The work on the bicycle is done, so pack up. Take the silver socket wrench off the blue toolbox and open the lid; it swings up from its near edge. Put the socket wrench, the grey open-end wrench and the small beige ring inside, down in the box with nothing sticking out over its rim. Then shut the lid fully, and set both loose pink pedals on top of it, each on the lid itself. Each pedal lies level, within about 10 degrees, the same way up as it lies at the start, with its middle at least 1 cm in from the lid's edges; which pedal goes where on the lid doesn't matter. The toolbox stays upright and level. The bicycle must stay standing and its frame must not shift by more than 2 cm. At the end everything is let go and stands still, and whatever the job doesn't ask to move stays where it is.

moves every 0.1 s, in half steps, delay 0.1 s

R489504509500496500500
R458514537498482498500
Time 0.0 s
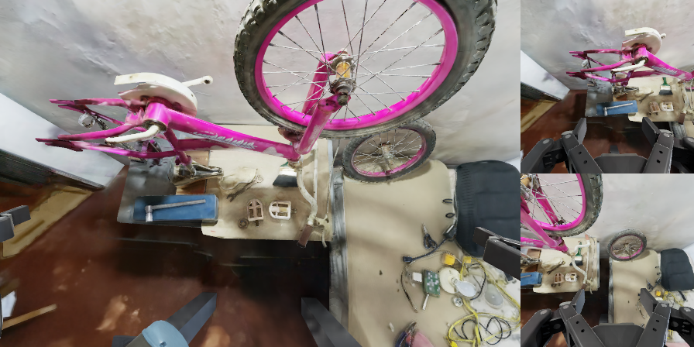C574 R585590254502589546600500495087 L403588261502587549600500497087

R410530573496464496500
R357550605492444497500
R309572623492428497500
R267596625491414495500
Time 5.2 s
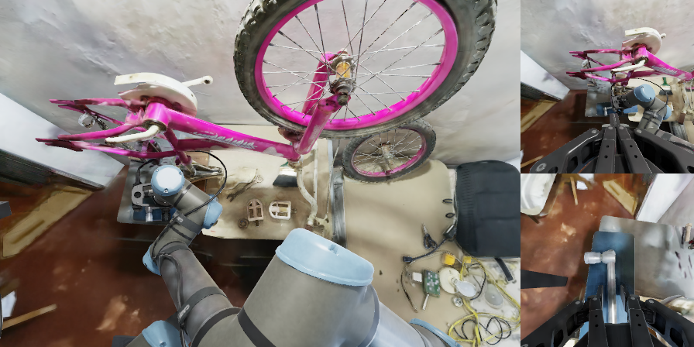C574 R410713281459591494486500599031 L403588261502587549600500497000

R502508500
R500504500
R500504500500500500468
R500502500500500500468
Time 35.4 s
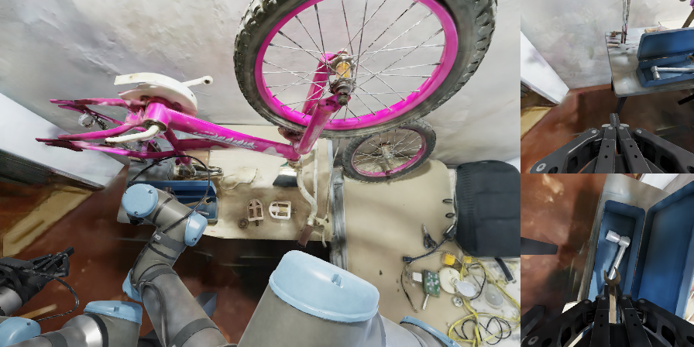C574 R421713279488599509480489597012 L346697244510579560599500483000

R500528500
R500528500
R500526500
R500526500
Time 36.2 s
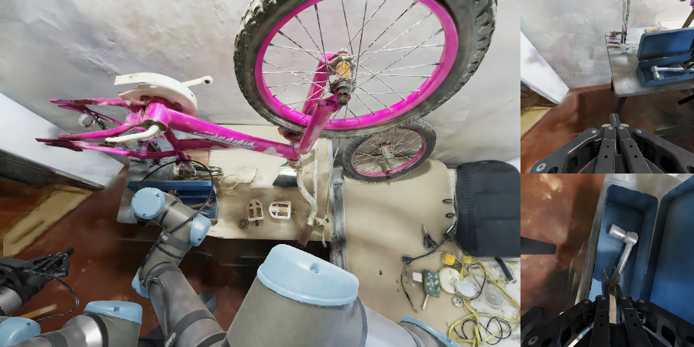C574 R421722279488599509480489597012 L346697244510579560599500483000

R498510500
R498506500
R500502500500500500514
R500502500500500500508
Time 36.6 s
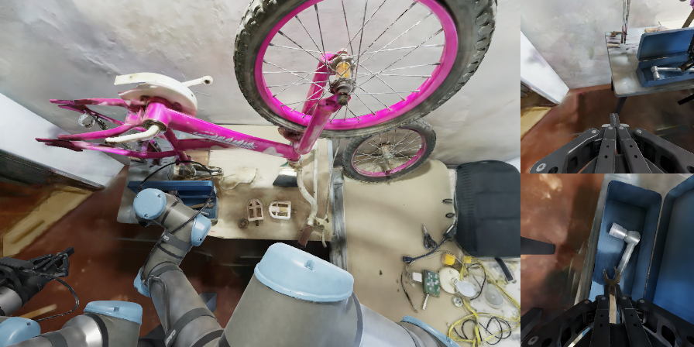C574 R421724279488599509480489597012 L346697244510579560599500483000

R498500500500500500508
hold
R498488500
R500478500
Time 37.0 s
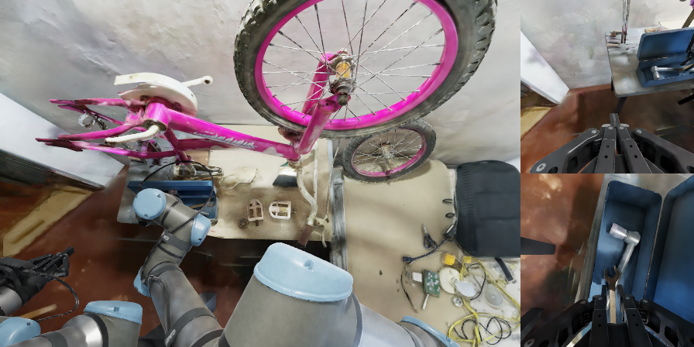C574 R421724279488599509480489597019 L346697244510579560599500483000

R500468500
R500468500
R500468500
R500468500
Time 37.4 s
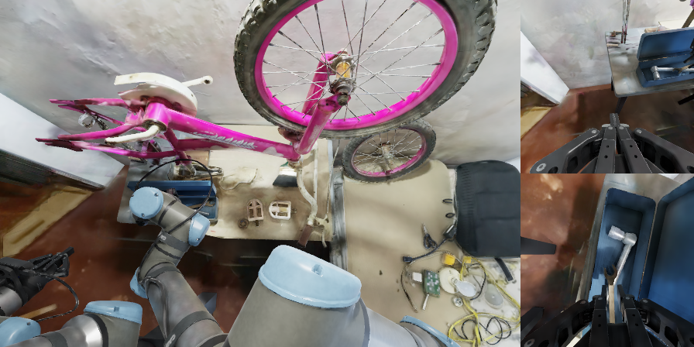C574 R421719279488599509480489597019 L346697244510579560599500483000

R500466500
R500466500
R500468500
R500468500
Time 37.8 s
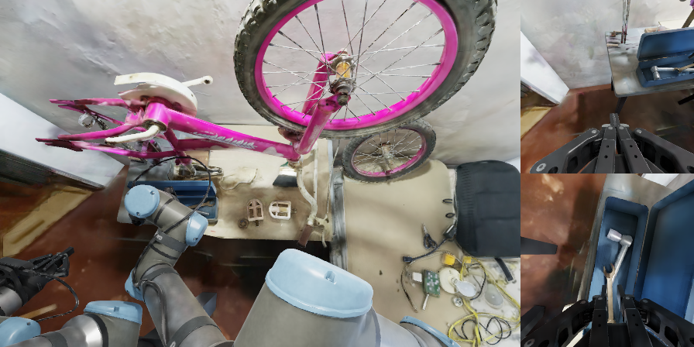C574 R421713279488599509480489597019 L346697244510579560599500483000

R500468500500500500532
R498466500500500500532
R498478500500500500530
R498486502500500500518
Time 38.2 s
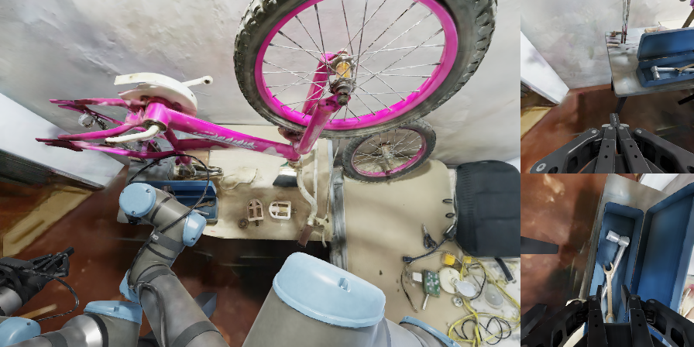C574 R421709279489599509480489597039 L346697244510579560599500483000

R498494502500500500506
R498496500
R498496500
hold
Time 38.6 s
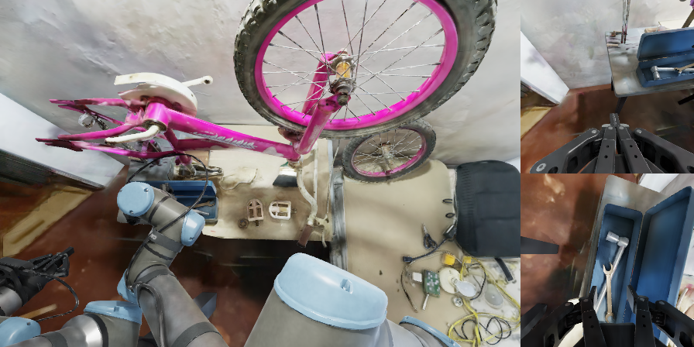C574 R421708279489599509480489597051 L346697244510579560599500483000

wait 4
R516504500500498500500
R558516497500492496500
R616530493497484492500
R669542485495478489500
R700546471492474487500
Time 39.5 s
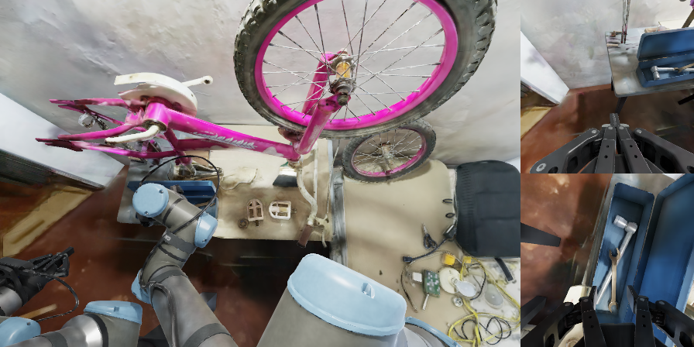C574 R434711278491599507473491596051 L346697244510579560599500483000

R709544460492472487500
R696536451493472489500
R662526455493478491500
R607516466493486495500
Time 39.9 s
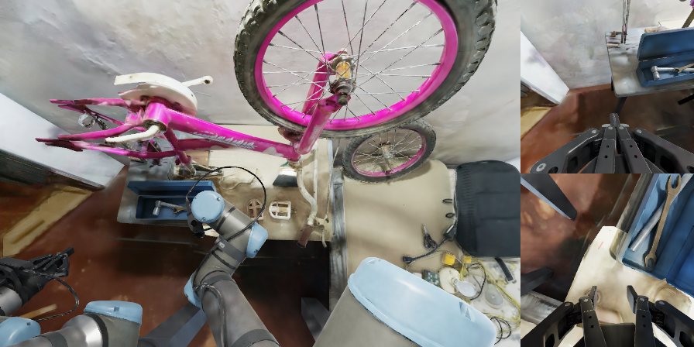C574 R474719269499600501455499589051 L346697244510579560599500483000

R549506484498494496500
R512502497
hold
hold
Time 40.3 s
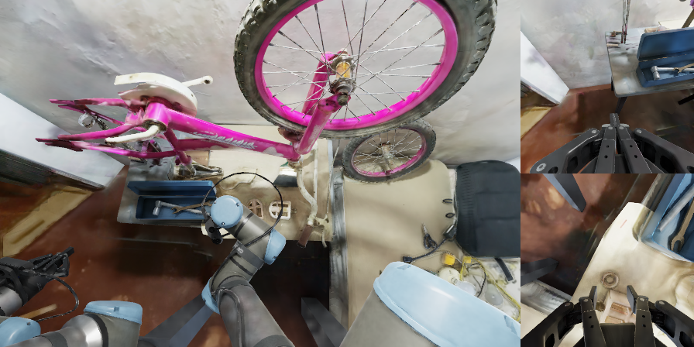C574 R480720268501600500453500588051 L346697244510579560599500483000

hold
R500510500
R500520498
R502528498
R502528498
R502528498
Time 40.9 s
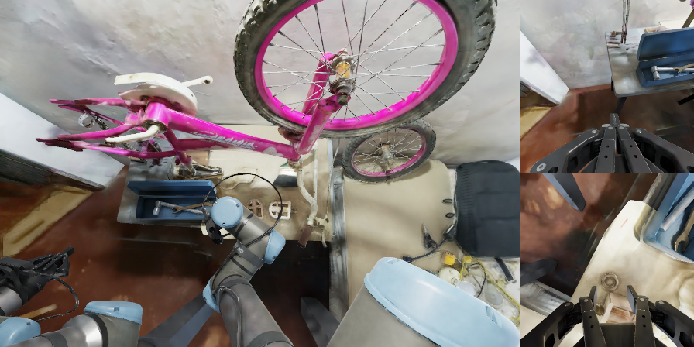C574 R480723267501600500453500588051 L346697244510579560599500483000

R502528498
R500528498
R500528500
R500524500
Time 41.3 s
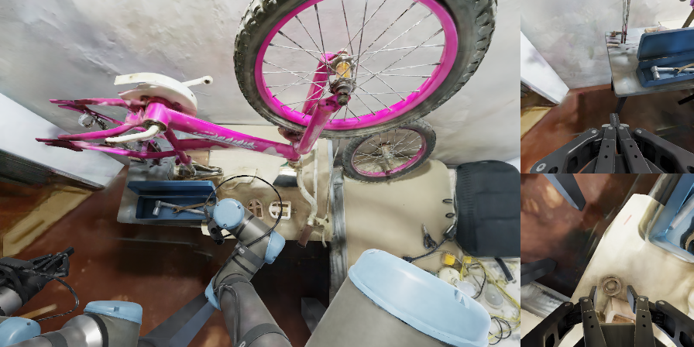C574 R480728267501600500453500588051 L346697244510579560599500483000

R500520500
R500512500
R500508500
hold
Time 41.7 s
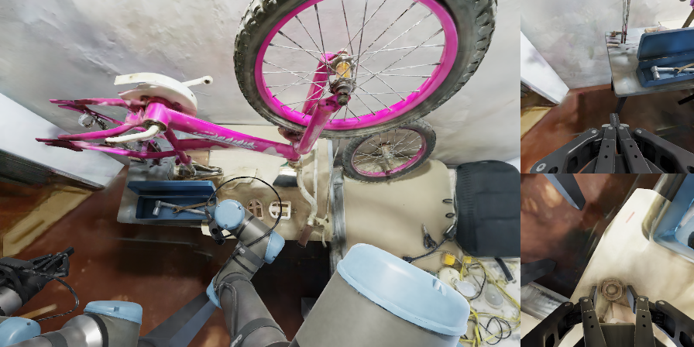C574 R480731267501600500453500588051 L346697244510579560599500483000

hold
R500502500500500500460
R500500500500500500460
R500500500500500500460
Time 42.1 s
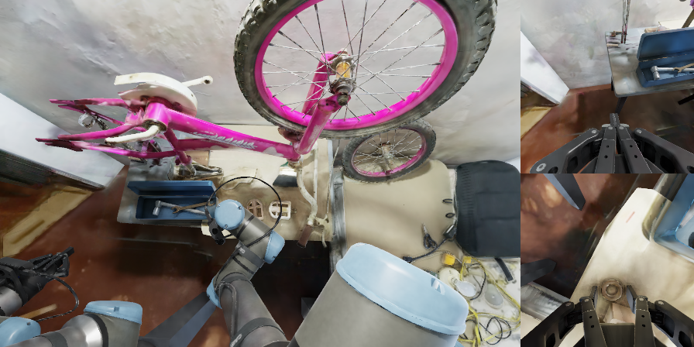C574 R480731267501600500453500588042 L346697244510579560599500483000

R500500500500500500466
R500500500500500500467
R500500500500500500467
R500490500500500500467
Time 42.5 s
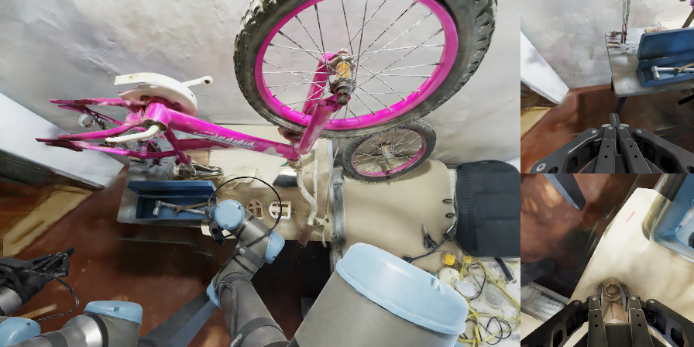C574 R480731267501600500453500588033 L346697244510579560599500483000

R500480500
R500472500
R500470500
R502470500
R502470500
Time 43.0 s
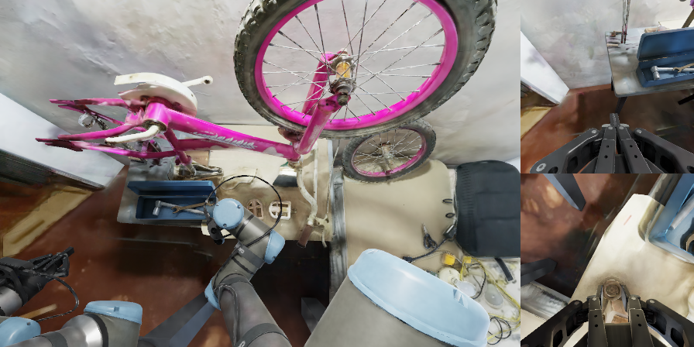C574 R480727267501600500453500588033 L346697244510579560599500483000

R502472498
R502472500
R502472500
R500470500
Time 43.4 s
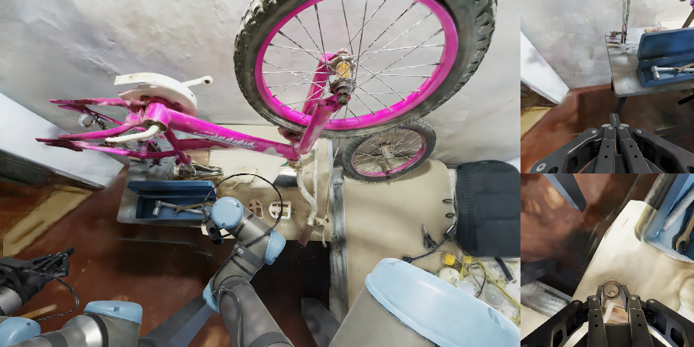C574 R480721267501600500453500588033 L346697244510579560599500483000

R500470500
R500470500
R500472500
R500470500
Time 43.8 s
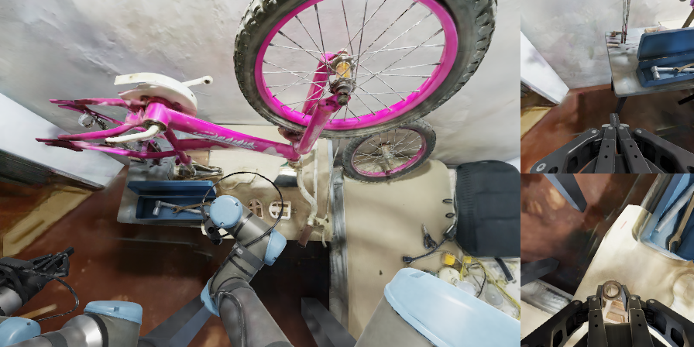C574 R480717267501600500453500588033 L346697244510579560599500483000

R500480500
R500490500
hold
hold
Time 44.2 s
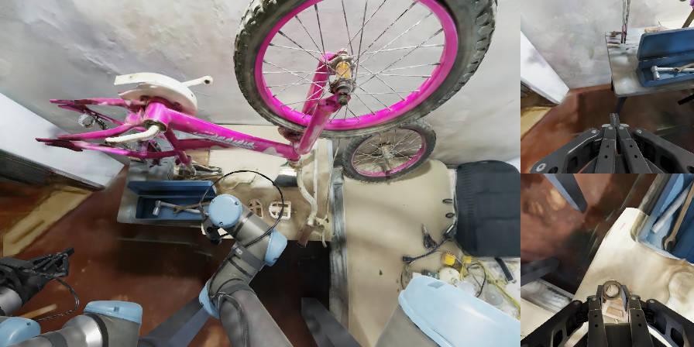C574 R480714267501600500453500588033 L346697244510579560599500483000

R475500513502494502490
R416504540510478503490
R343512568518458502490
R298518578524448501490
R304520565524450499490
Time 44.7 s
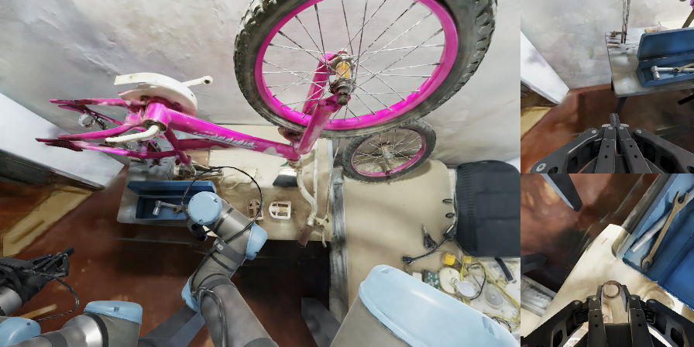C574 R462715275499600508439493579033 L346697244510579560599500483000

R360514540518464498490
R434508518508482499490
R484504504
R502504498
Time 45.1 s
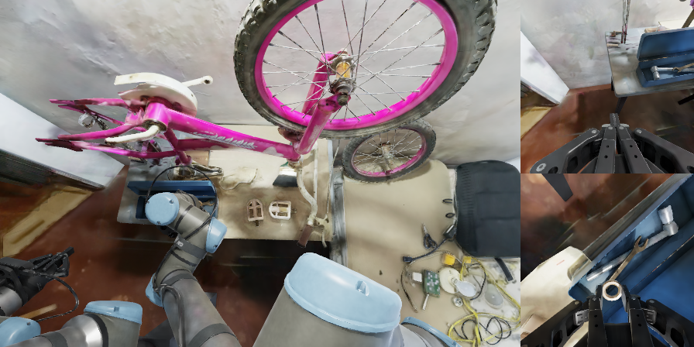C574 R439716282496599517425486565033 L346697244510579560599500483000

R504504500
R504504500
hold
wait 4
R500510500498496498490 L498498500499486492514
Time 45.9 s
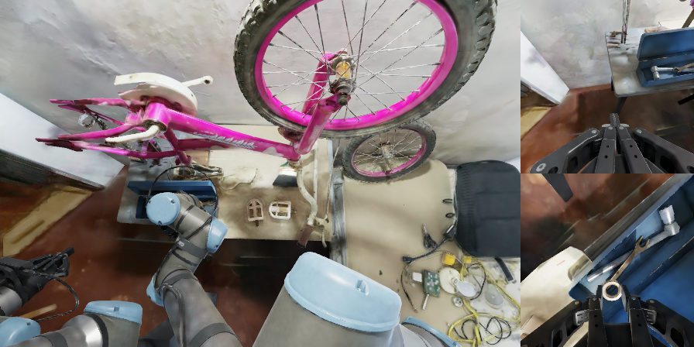C574 R439717282496599517425486565033 L346697244510579560599500483000

R502520498496494496490 L498494500496472482500
R500528498496494496490 L500492498495462476507
R500526500 L500492498493462477495
R498526502 L500494498496460478500
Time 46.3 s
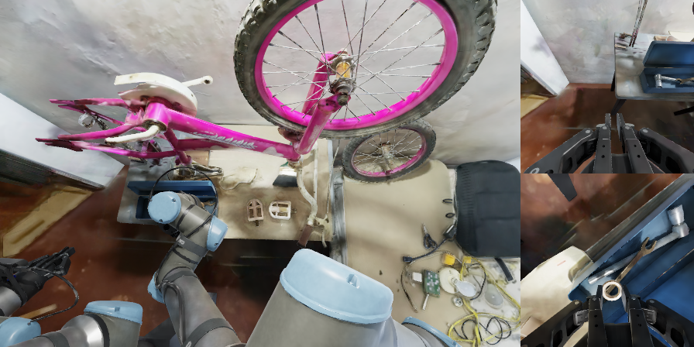C574 R439721282498599514423489563033 L346696244508579560599488503008

R498526502 L498494500494460479500
R498522500 L500494500496460478508
R498518500 L500494500493462477508
R498508500 L500494498495460476511
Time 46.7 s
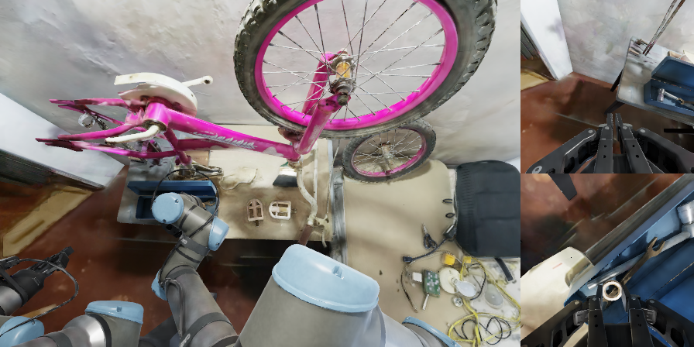C574 R440725282498599514423489563033 L345695244505580559594477525012

R498506500 L500494500493460477500
R498500500500500500514 L500494498494460479507
R498500500500500500511 L500494500494462479500
R498498500500500500511 L498494498496462478507
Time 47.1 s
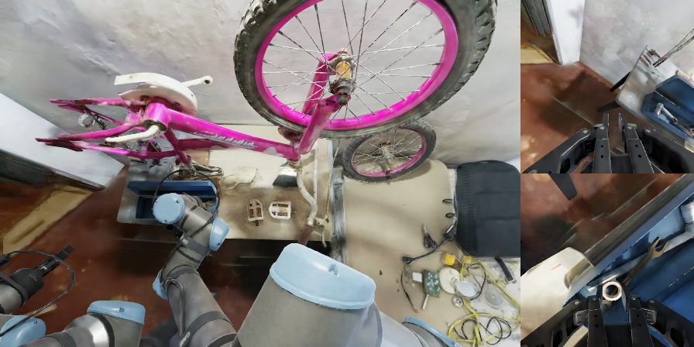C574 R440726282498599514423489563035 L345694244502582557581465548021

R498498500500500500506 L500494500495460476500
R498488500 L500492500493460477507
R498478500 L500492500493460477500
R498470500 L500494500494462479507
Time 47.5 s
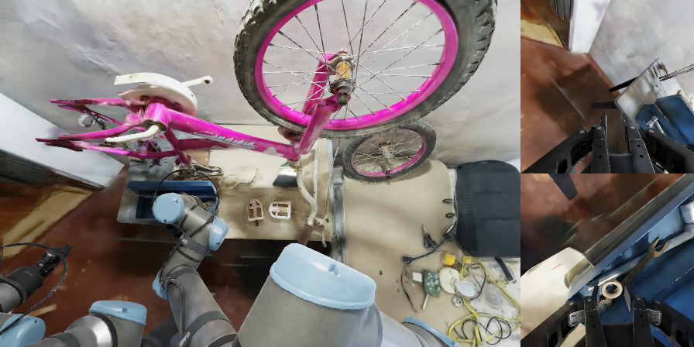C574 R440726282498599514423490563044 L345693244500584554560457567028

R498470500 L500494498496462478500
R498480500 L500496500496476486500
R500482500 L498496498496478486500
R500482500 L498496500496478486500
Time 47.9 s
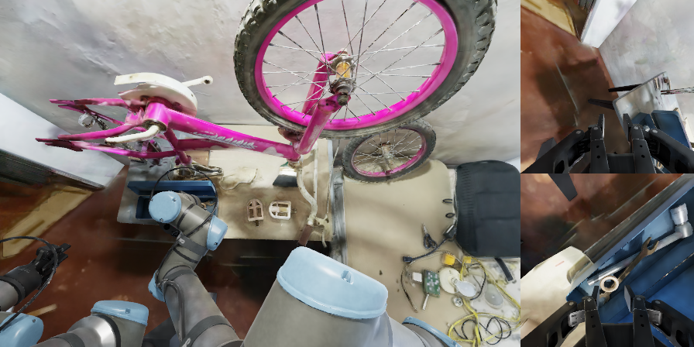C574 R439722282498599514423490563044 L346692244499586552540453578034

R500478500 L498496498496474484500
R500480500 L500496500497476488508
R500482500 L500496500497478488508
R500482500 L500496500497478488507
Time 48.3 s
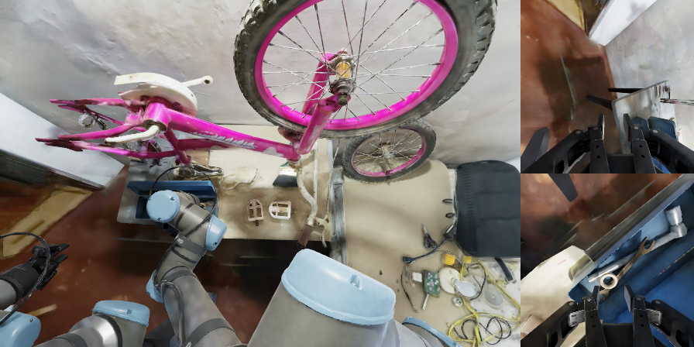C574 R439719282498599514423490563044 L345691244499587550524452584038

R500484500 L500496498497482488500
R500484500 L500498498497484490504
R500486500 L500496500499486492500
R500488500 L500498500499486492500
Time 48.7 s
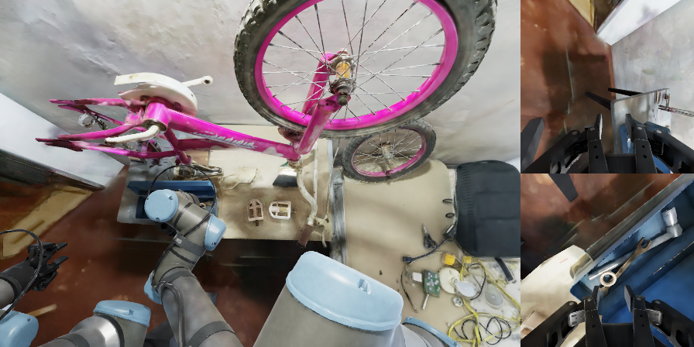C574 R439716282498599514423489563044 L345690243499588548511452587043

R500490500 L500496500499488492500
R500490500 L500498500497488492500
R500488500 L498498500497490494500
R500490500 L498500500498492496500
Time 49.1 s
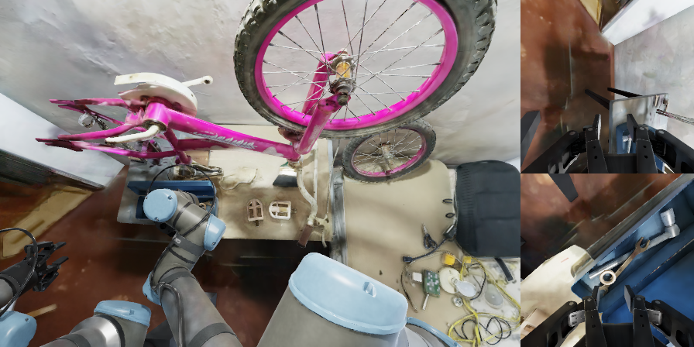C574 R439714282498599514423489563044 L346690244500588547501453588046

R500492500500500500537 L500498500
R500492500500500500537 L500500500
R500492500500500500535
R498490500500500500523
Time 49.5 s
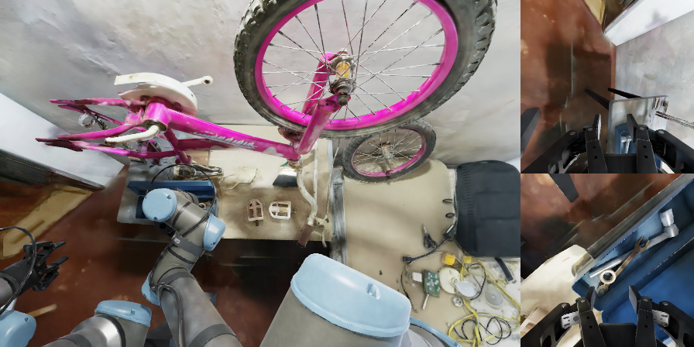C574 R439714282498599514423490563064 L345690244499588547499453588046

R498490500500500500511
R498490500
R498490500
R498490500
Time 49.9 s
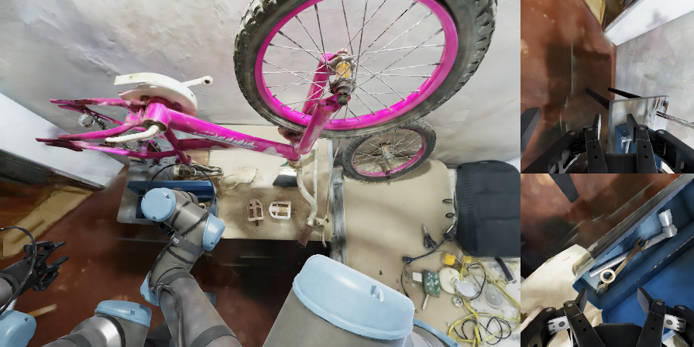C574 R439713282498599514423490563081 L345690244500588547499453588046

R500490500
R498490500
R498494500
hold
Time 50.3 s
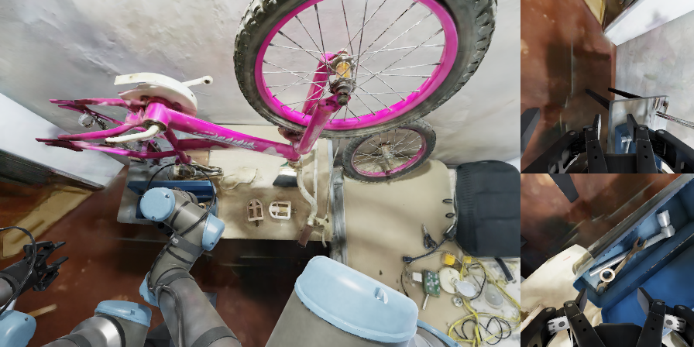C574 R439712282498599514423490563081 L345690244499589547499453588046

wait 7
R527502491498510502500
R589506470494532503500
R649512447492552503500
R641512450492550501500
